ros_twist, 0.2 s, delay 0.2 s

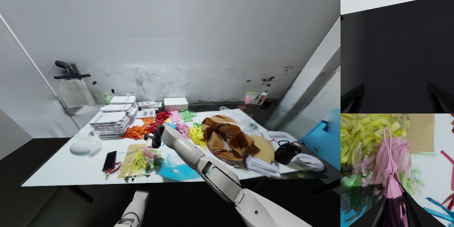R 672 200 110, 5 41 -91, 100 5 7, 28. L 594 292 -291, 77 8 -63, -3 -99 -16, 89. Base. Camera 153 61 775, 84 0 -55, 0 -100 0

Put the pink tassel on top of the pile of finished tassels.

right_twist: {linear: {x: -0.021, y: 0.056, z: -0.007}, angular: {x: 0.03, y: 0.07, z: 0.12}}
right_gripper: {position: 0.022}
left_twist: {linear: {x: 0.000, y: 0.000, z: 0.000}, angular: {x: 0.00, y: 0.00, z: 0.00}}
left_gripper: {position: 0.089}
cmd_vel: {linear: {x: 0.000, y: 0.000}, angular: {z: 0.00}}
